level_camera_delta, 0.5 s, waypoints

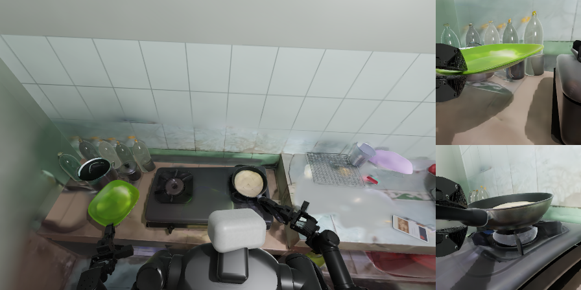R 274 1052 476, -74 30 61, 14 95 -29, 26. L -541 1125 373, -23 37 90, 9 93 -35, 4. Camera 1310, 2 76 64, 100 -3 0

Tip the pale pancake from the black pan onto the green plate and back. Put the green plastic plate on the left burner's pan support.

R500500500500500500474 L521478507498502500496
